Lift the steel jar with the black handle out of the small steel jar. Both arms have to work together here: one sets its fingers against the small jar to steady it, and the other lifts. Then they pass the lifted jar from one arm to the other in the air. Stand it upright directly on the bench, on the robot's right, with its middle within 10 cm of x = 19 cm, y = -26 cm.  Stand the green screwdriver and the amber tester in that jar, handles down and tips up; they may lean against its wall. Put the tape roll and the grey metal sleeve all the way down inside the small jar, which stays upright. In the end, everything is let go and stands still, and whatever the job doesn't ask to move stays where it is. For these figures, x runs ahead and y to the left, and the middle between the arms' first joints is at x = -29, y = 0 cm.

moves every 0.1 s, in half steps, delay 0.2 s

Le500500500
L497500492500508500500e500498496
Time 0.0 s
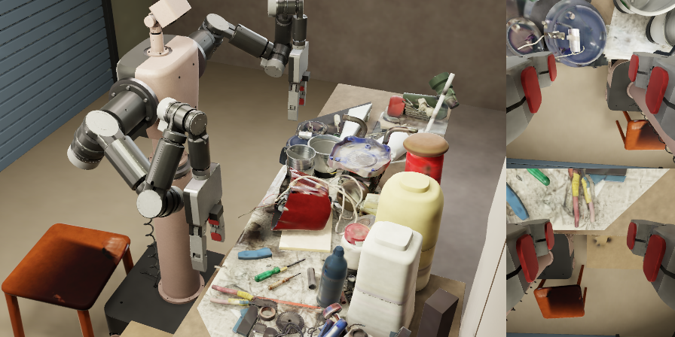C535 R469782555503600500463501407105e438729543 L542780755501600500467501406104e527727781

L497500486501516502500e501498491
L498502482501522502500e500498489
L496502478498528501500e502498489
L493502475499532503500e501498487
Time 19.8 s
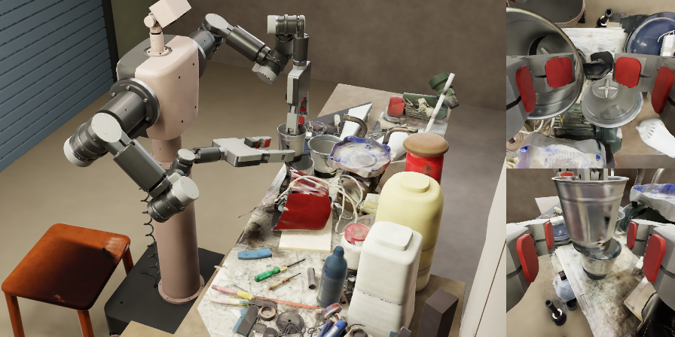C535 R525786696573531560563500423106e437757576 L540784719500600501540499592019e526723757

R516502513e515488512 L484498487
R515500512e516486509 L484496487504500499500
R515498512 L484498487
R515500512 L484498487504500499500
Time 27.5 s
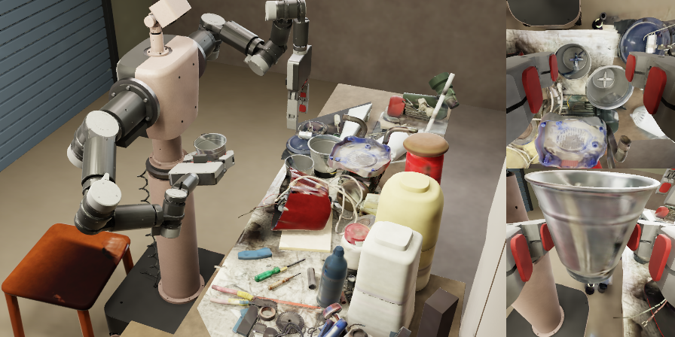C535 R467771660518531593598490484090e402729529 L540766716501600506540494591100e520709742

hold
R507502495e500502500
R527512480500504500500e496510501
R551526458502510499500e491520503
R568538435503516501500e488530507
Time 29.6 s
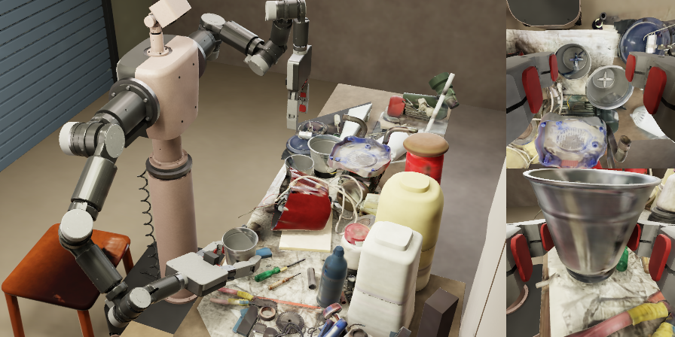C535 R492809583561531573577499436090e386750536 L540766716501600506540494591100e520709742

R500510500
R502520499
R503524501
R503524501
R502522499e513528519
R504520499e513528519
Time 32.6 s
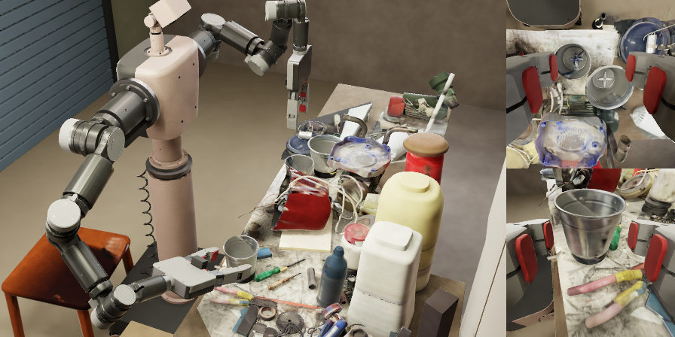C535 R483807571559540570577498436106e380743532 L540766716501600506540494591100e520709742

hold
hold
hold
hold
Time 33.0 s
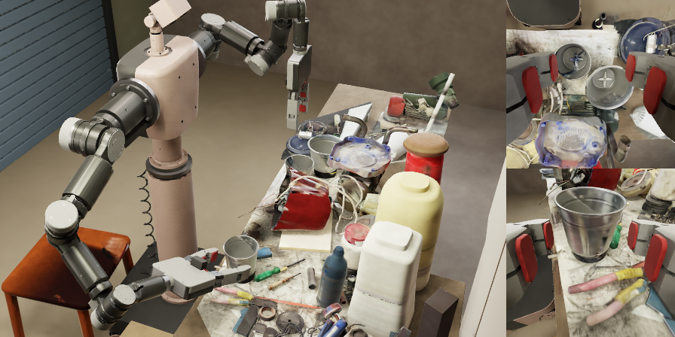C535 R483807571559540570577499436106e380744533 L540766716501600506540494591100e520709742

hold
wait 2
R501496502501498502500e506498498
R506484504496494506500e514488493
R514468503490490508500e520474484
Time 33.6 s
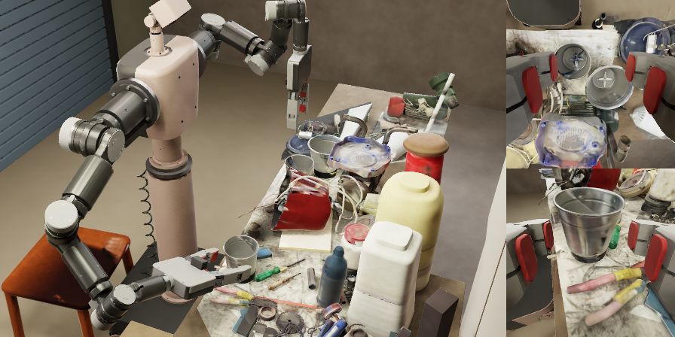C535 R483807572557541571578500437106e381742532 L540766716501600506540494591100e520709742

R514460497483488511500e526458478
R518452479476492515500e525446476
R513452461470496517500e521438477
R513454438465504515500e514432480
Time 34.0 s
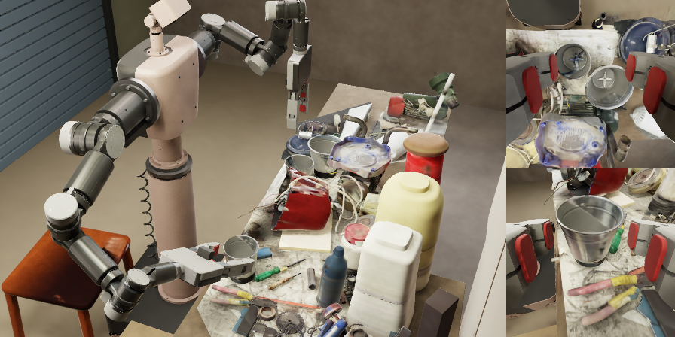C535 R486798570547557568582501442106e385734528 L540766716501600506540494591100e520709742

R517446413460512513500e503432484
R511444398459520511500e496434489
R512442393464526507500e487442494
R506448402470526505500e489454498
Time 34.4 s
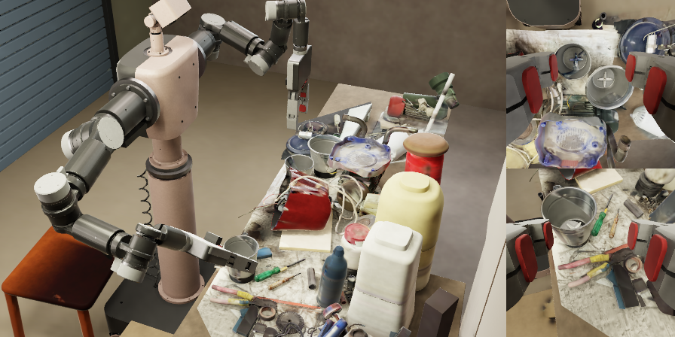C535 R488788551546577544575493434106e386721525 L540766716501600506540494591100e520709742

R505454421477520500500e489466500
R504470454487512499500e492482501
R502488482496504500500e498494501
R500496496
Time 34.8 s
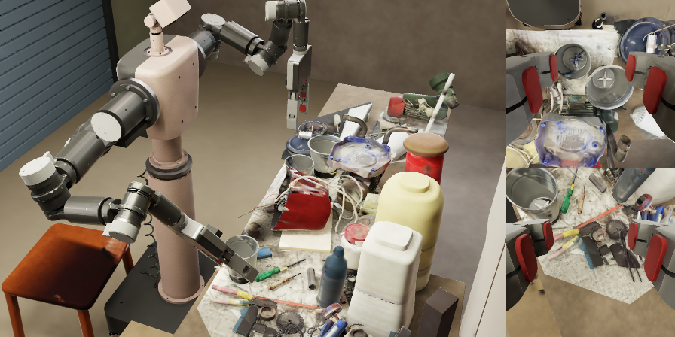C535 R488780538549583526566484427106e384715525 L540766716501600506540494591100e520709742

hold
hold
hold
R504502500e502502499
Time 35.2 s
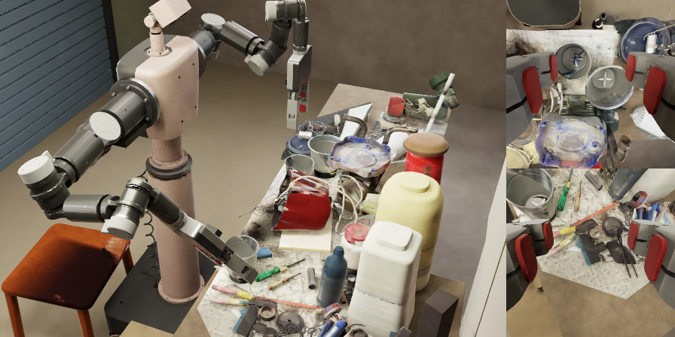C535 R488780537549583526566484427106e385715525 L540766716501600506540494591100e520709742

R517506500502504499500e513508500
R534510500506508500500e525518499
R548518504511508500500e540526500
R559526510513508500500e555532503
R569532519513508501500e567534507
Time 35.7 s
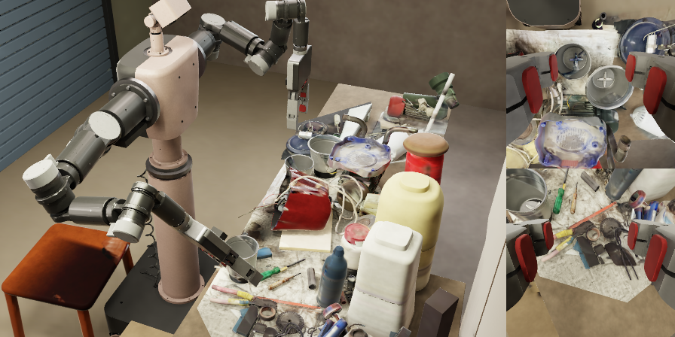C535 R497783538551582528562488423106e392719525 L540766716501600506540494591100e520709742

R578540531513508506500e581532513
R580546543512508508500e591526522
R580550562510504511500e598520530
R573554571507502514500e604512540
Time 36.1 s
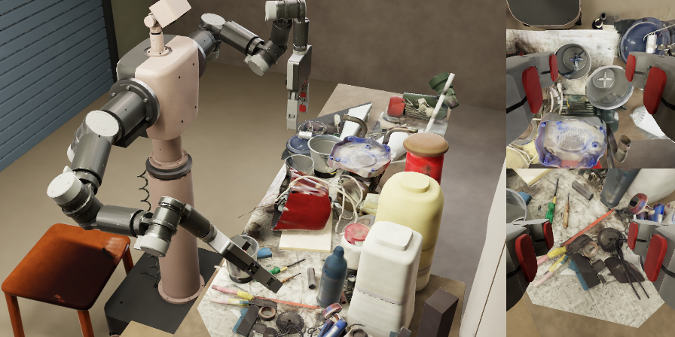C535 R510792543549581531558497418106e407724528 L540766716501600506540494591100e520709742

R566554582504500518500e608502550
R553552587499496520500e605490559
R541548587493494522500e602482569
R530542581489494521500e592474575
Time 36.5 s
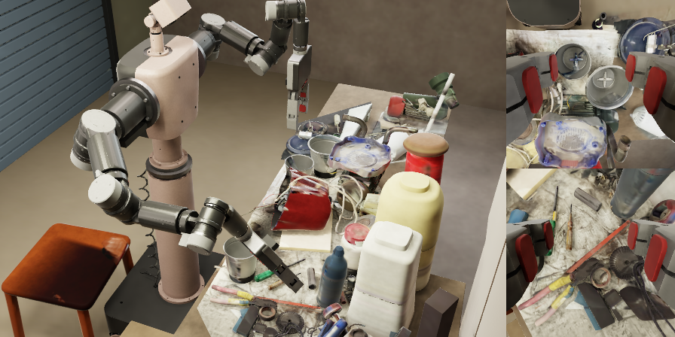C535 R524804559538587533557506418106e428725538 L540766716501600506540494591100e520709742

R520534572484494519500e580468577
R508528557479494518500e565466578
R504518545478492515500e557466579
R498510530477494513500e543466571
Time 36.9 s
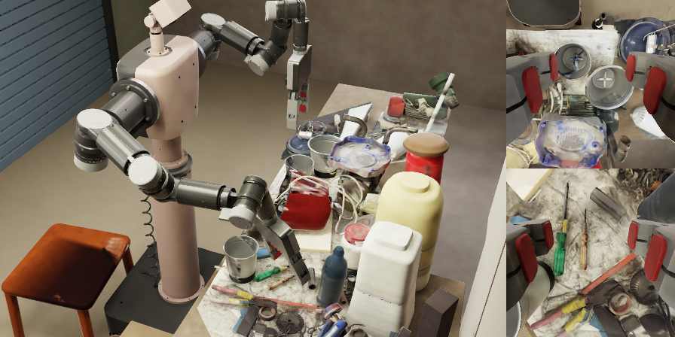C535 R528813574521596521560505420106e446718556 L540766716501600506540494591100e520709742

R497504520478494510500e535470566
R498500511481496507500e525476555
R497498503487498505500e515482539
R498498501492498503500e508490523
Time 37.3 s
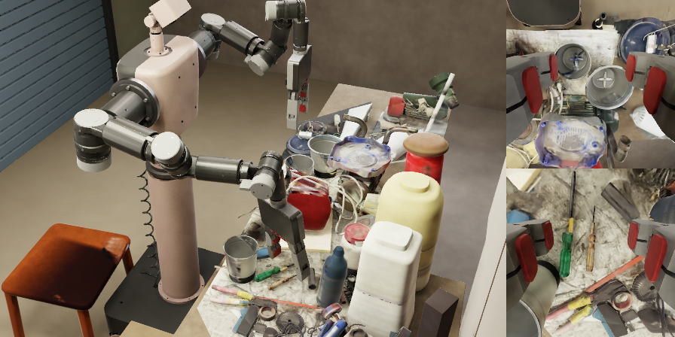C535 R527815577514599508562498422106e453713567 L540766716501600506540494591100e520709742

Re503498509
hold
hold
hold
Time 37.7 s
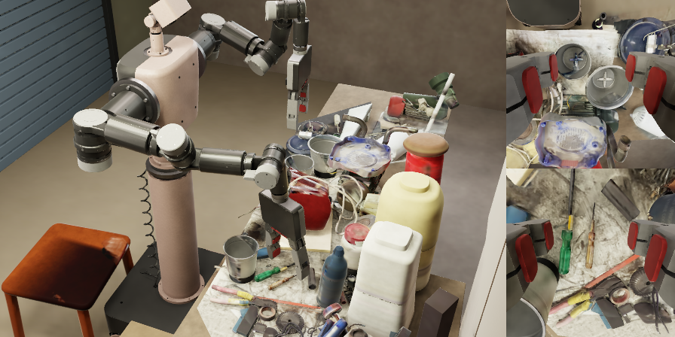C535 R527814577513599504563496422106e454712570 L540766716501600506540494591100e520709742

hold
R499510496502504499467
R497522492504508499467
R495518493502506499500
R495518491502504499477
R497524492504506499473
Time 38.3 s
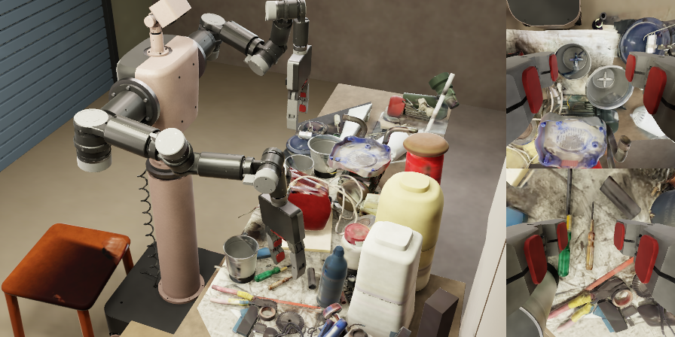C535 R526817576513599505560496420073e453714568 L540766716501600506540494591100e520709742

R498516494
R496516495503502501489
R496522495503504501486
R497522497
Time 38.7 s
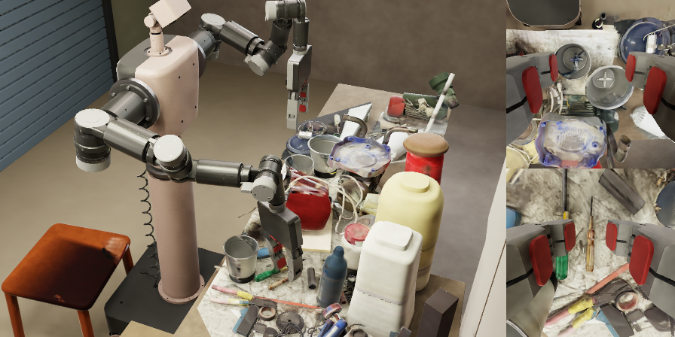C535 R526821575514599507558498418033e452717565 L540766716501600506540494591100e520709742

R497520499
R497518499500500500494
R497518499500500500495
R497512499500500500495
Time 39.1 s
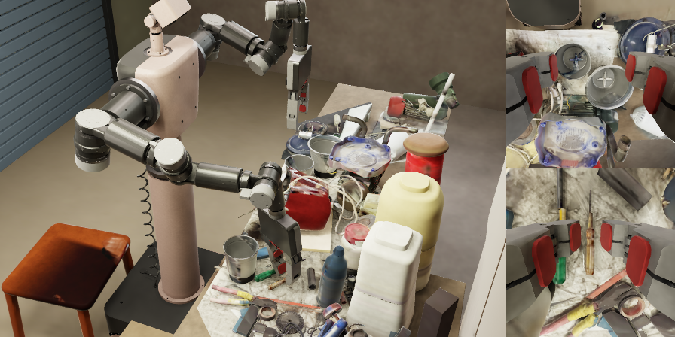C535 R526825574514599507556498417026e452719565 L540766716501600506540494591100e520709742

R500504500
R500502500500500500496
R498502501500500500493
R499502498
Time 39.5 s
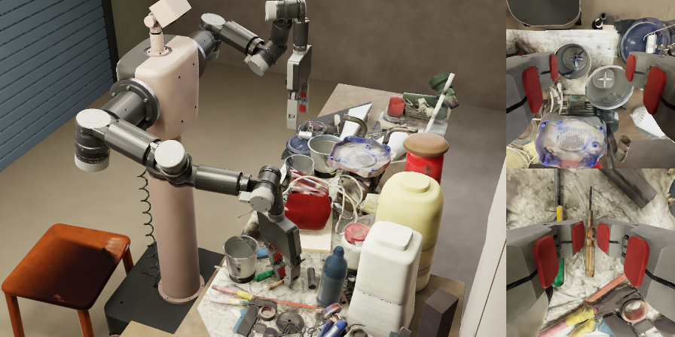C535 R525827574514599507557498418016e451720565 L540766716501600506540494591100e520709742

R499504498500500500495
hold
R500502500
R500492500
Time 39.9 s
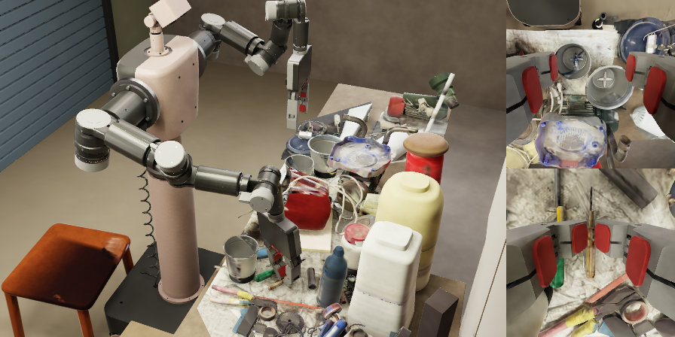C535 R525827574514599507557498418009e451720565 L540766716501600506540494591100e520709742

R501482502
R503476503
R505474502
R505474502
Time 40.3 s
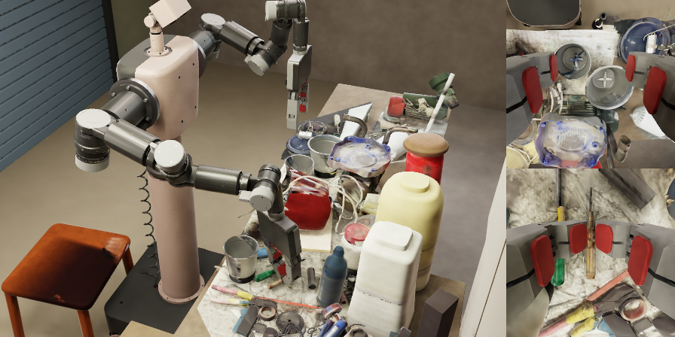C535 R526824574514599507557498418011e452718565 L540766716501600506540494591100e520709742

R505472502
R505484502
R503484501
R501476502
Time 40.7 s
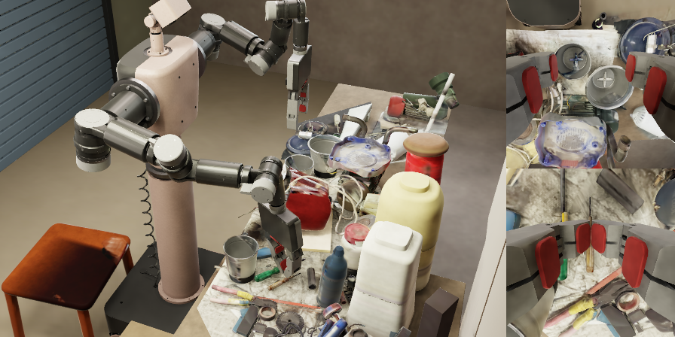C535 R527819575514599507556498417011e452716566 L540766716501600506540494591100e520709742

R502484499
hold
hold
hold
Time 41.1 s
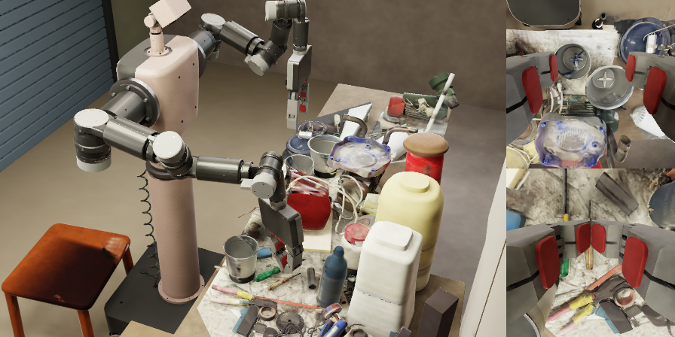C535 R527817575514599507557498418011e452714566 L540766716501600506540494591100e520709742

R500498500500500500532
R500496500500500500532
R500494500500500500540
R500494500500500500531
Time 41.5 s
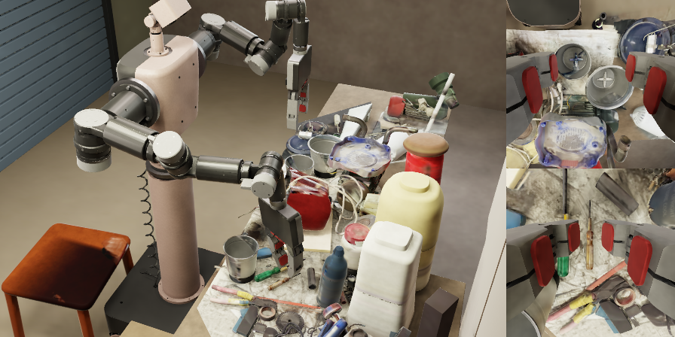C535 R527816575514599507557498418054e452714566 L540766716501600506540494591100e520709742

R500494500500500500540
R500494500500500500531
R502496499500500500511
hold
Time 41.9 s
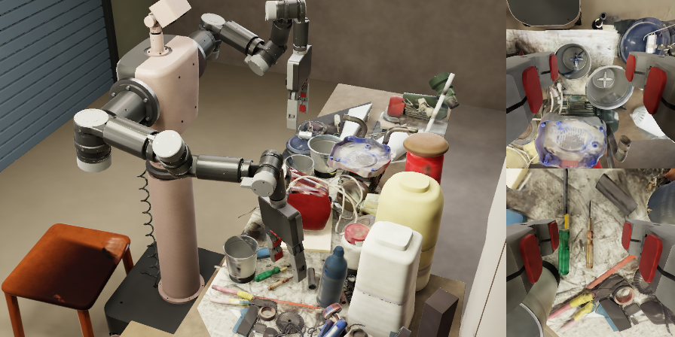C535 R527815575514599507557498418106e452713566 L540766716501600506540494591100e520709742

hold
hold
hold
R497510499500500500465
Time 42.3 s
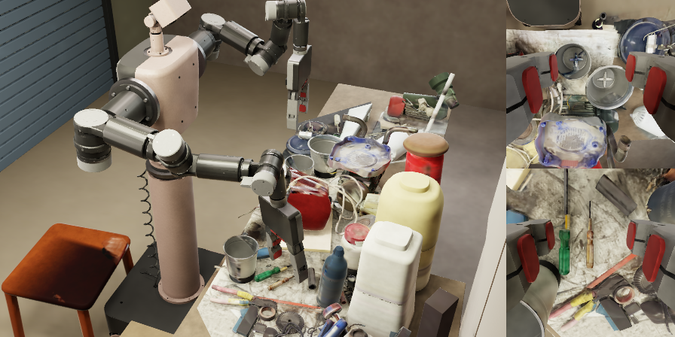C535 R527815575514599508557498418106e452713566 L540766716501600506540494591100e520709742

R497520497500500500465
R495518498
R495516498500500500479
R497518499500500500474
R497516499
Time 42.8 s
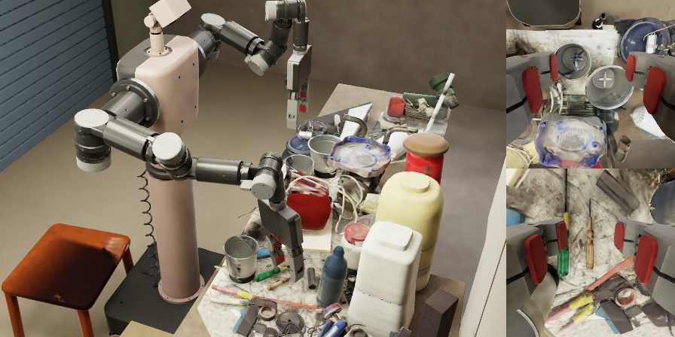C535 R526819574514599507557498418044e452715565 L540766716501600506540494591100e520709742

R499510498
R499510498500500500488
R497512499500500500488
R497512499
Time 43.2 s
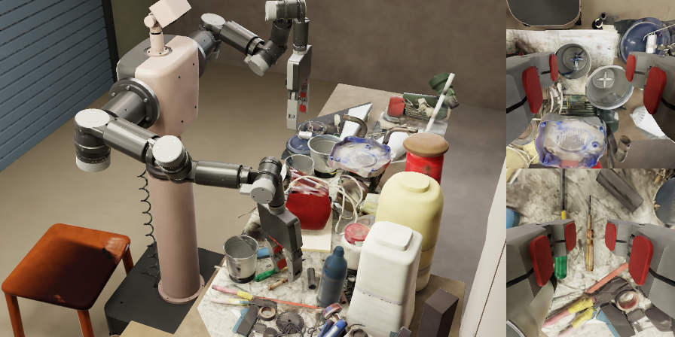C535 R526821574514599507557498418033e452717564 L540766716501600506540494591100e520709742

R497510499
R498510501500500500495
R500508500500500500495
R499508498
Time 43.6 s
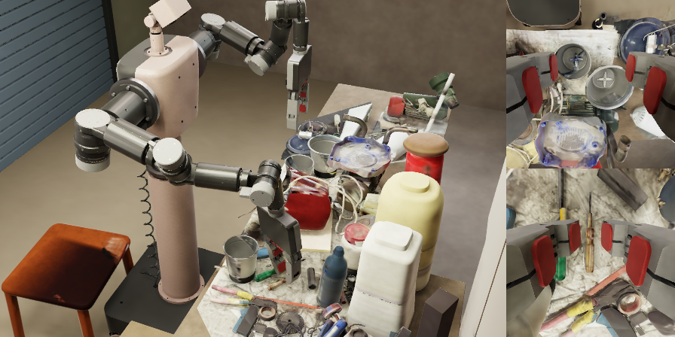C535 R525823574514599507557498418028e451718564 L540766716501600506540494591100e520709742

R497508499
R498508501
hold
R500504500
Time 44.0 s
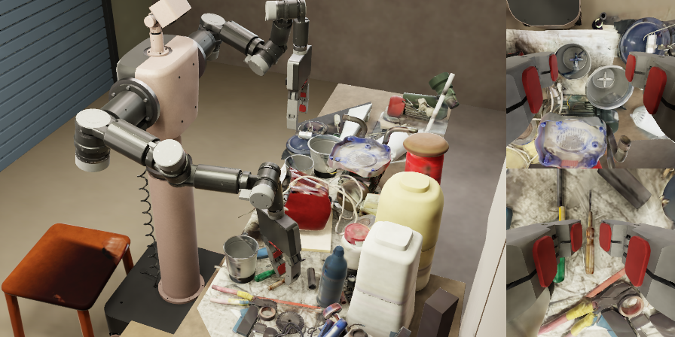C535 R525825574514599507557498418027e451719564 L540766716501600506540494591100e520709742

R499504498
R500504500
R500504500
R498506501
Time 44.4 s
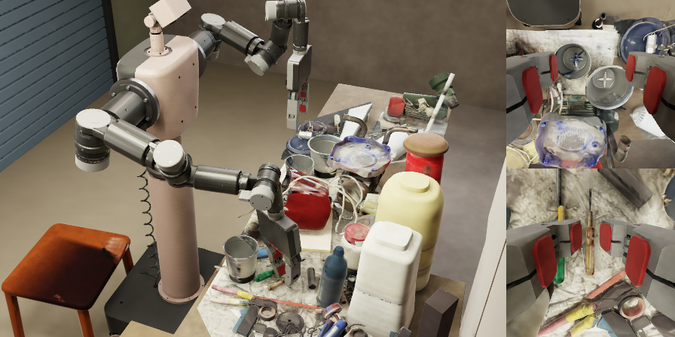C535 R525825574514599507557498418029e451720564 L540766716501600506540494591100e520709742

R500506500
R500504500
hold
R499502498500500500493
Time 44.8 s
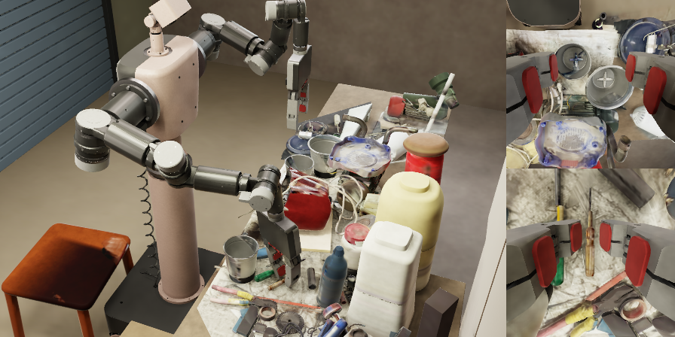C535 R525826574514599507557498418030e451720564 L540766716501600506540494591100e520709742

R499504498500500500493
R500504500500500500494
hold
R500502500500500500496
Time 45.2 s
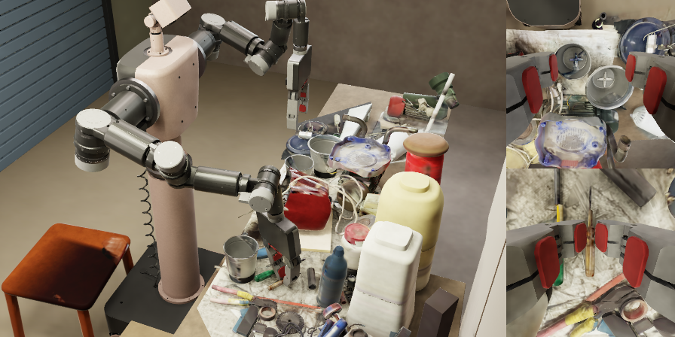C535 R525827574514599507557498418018e451720564 L540766716501600506540494591100e520709742

R500502500500500500494
R500502500
R498504501
hold
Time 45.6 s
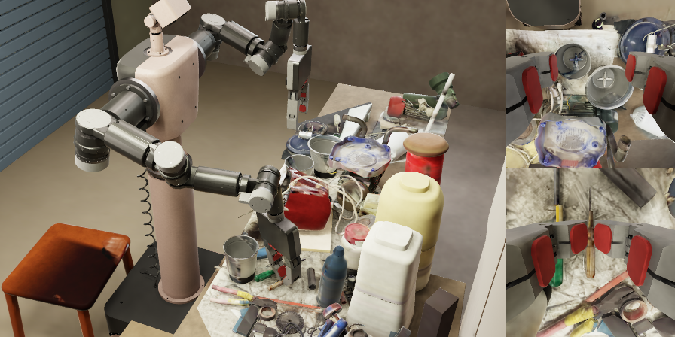C535 R525827574514599507557498418011e451721564 L540766716501600506540494591100e520709742

hold
hold
hold
R500492500
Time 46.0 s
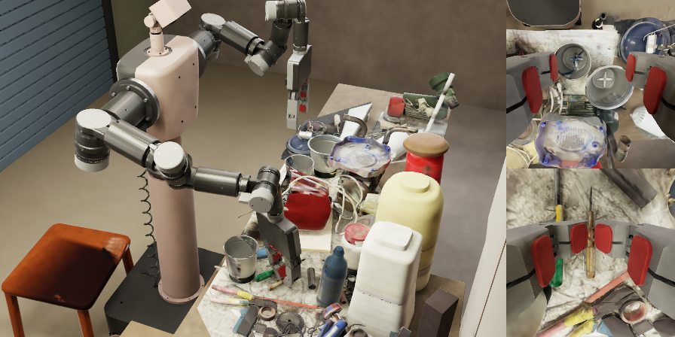C535 R525827574515599507557498418011e451720564 L540766716501600506540494591100e520709742

R500482500
R503476501
R507474502
R505474502
R505472502
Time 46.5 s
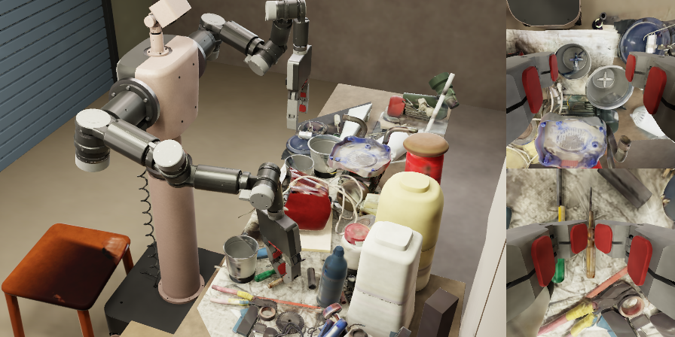C535 R526823574514599507557498418011e451719564 L540766716501600506540494591100e520709742

R505484502
R503484501
R501476502
R503484501
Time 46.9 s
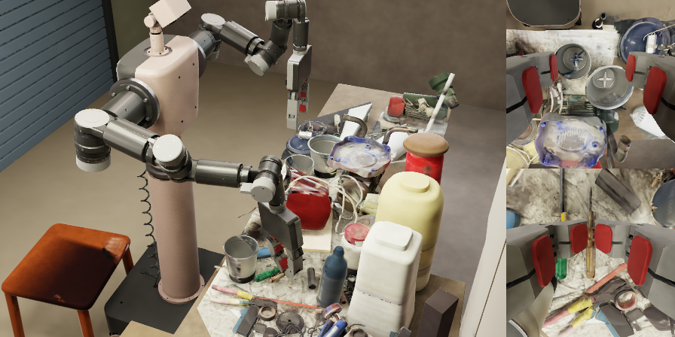C535 R526819574514599507557498418011e452716565 L540766716501600506540494591100e520709742

hold
hold
hold
R502496499502500499500e499498498
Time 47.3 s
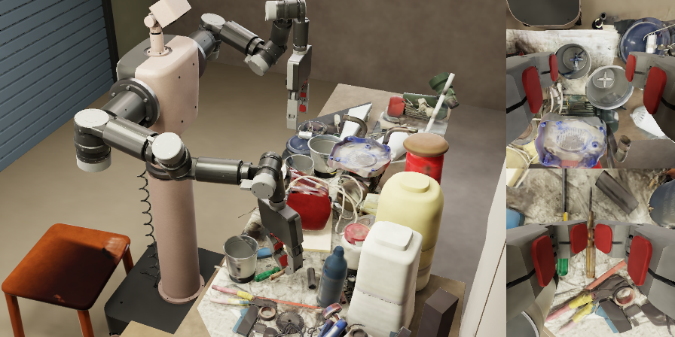C535 R526817575514599508557498418011e451715564 L540766716501600506540494591100e520709742

R508486499504496494500e492500484
R513472501509490490500e482502464
R511460500512486487500e473504450
R503450503515482484500e459504436
R488444509516476481500e448502428
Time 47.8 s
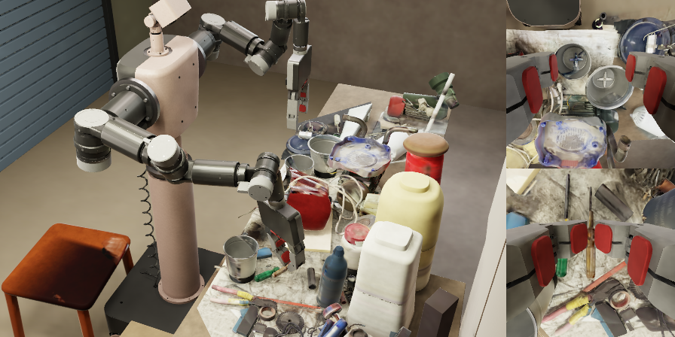C535 R529810576521597515562499422011e447715558 L540766716501600506540494591100e520709742

R471440515516474481500e439502427
R449440519515472484500e431500429
R431440527518472485500e425498436
R416446533517472489500e422498444
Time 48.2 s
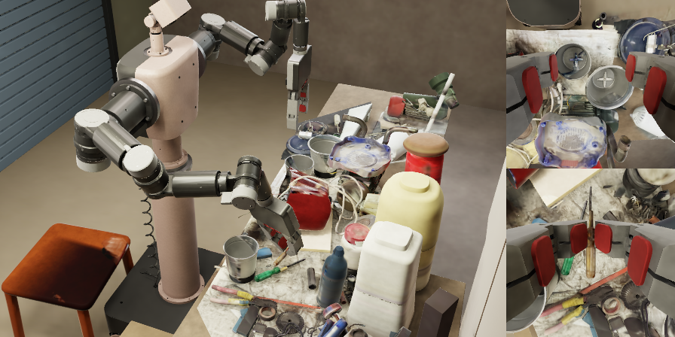C535 R521795581529589535578498438011e433715542 L540766716501600506540494591100e520709742

R407448536516472490500e425496453
R408454538514476493500e428496461
R414466534513480495500e438496472
R436474528509484497500e453498481
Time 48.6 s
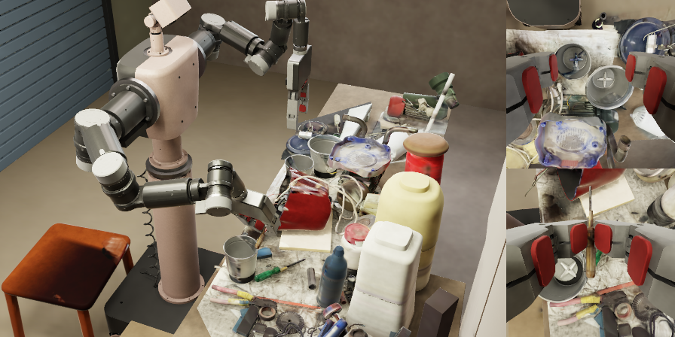C535 R502784590527582551589499455011e419715532 L540766716501600506540494591100e520709742

R461484515506492498500e472498489
R487496505e488500496
hold
hold
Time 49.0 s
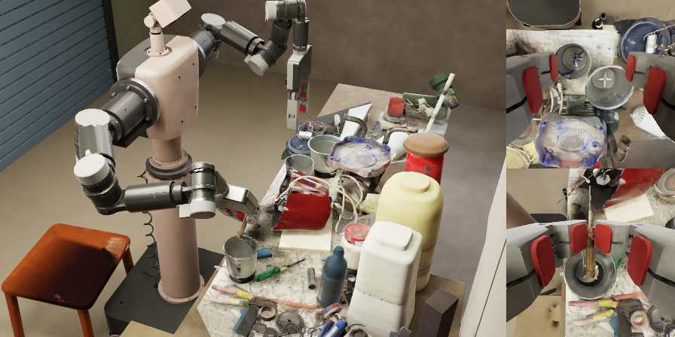C535 R495782593524580555591500460011e413714529 L540766716501600506540494591100e520709742

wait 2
R499508496506500498500
R496516495511500496500
R495522493511500496500
R495520493511500496500
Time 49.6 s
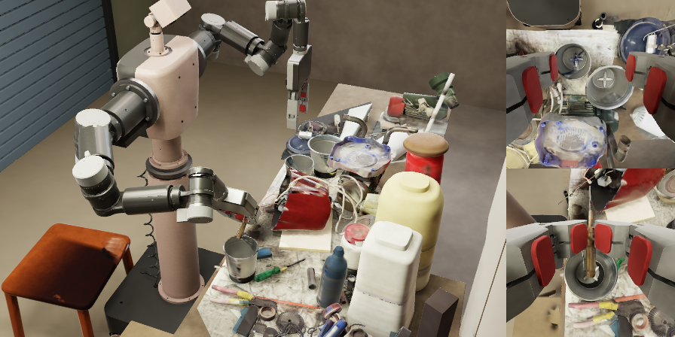C535 R494783592525577559592500460011e411716529 L540766716501600506540494591100e520709742

R495520493511502496500
R495522491511502496500
R493522492511500496500
R495522493511500496500
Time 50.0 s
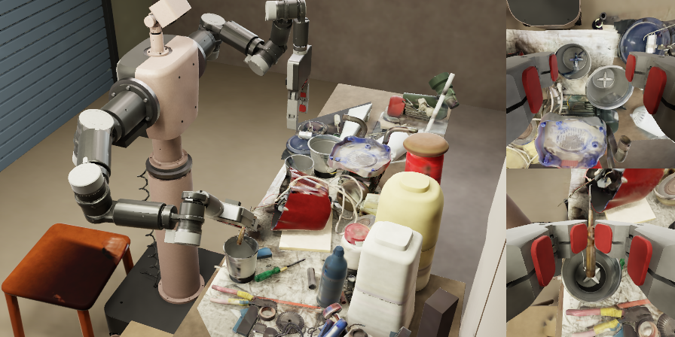C535 R494788591529570565592500460011e406720528 L540766716501600506540494591100e520709742

R495520493511500496500
R495520493511500496500
R495522493511502496500
R495522493511502496500
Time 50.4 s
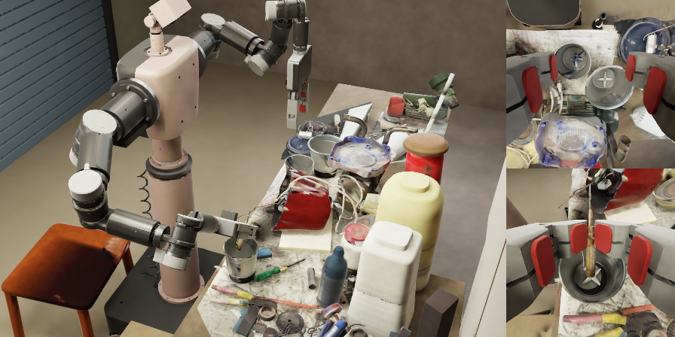C535 R493792589531563571592499460011e403725528 L540766716501600506540494591100e520709742

R495522491512500498500
R497520491511500496500
R497520492511500496500
R496520495511500496500
